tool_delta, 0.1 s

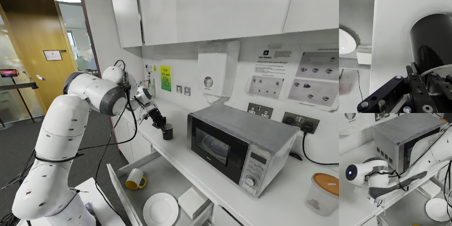R -48 512 824, 48 79 -37, 63 -2 78, 11. Camera 593, -1 42 91, 100 3 0

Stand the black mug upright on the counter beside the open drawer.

R500500499500501500529
